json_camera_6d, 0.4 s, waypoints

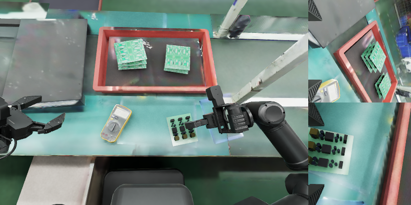R 182 90 806, -38 18 91, 88 -22 42, 108. L -372 9 660, 37 -42 83, 83 54 -10, 108. Camera 869, 5 -35 -94
{"right": {"position": [0.182, 0.090, 0.806], "rotation": [-0.275, -0.959, 0.071, 0.882, -0.222, 0.417], "gripper": 0.108}, "left": {"position": [-0.372, 0.009, 0.660], "rotation": [0.414, -0.728, -0.546, 0.833, 0.545, -0.095], "gripper": 0.108}}

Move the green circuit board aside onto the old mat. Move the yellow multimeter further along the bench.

{"right": {"position": [0.182, 0.090, 0.806], "rotation": [-0.275, -0.959, 0.072, 0.882, -0.221, 0.416], "gripper": 0.108}, "left": {"position": [-0.246, 0.025, 0.740], "rotation": [0.371, -0.874, -0.312, 0.846, 0.457, -0.274], "gripper": 0.108}}
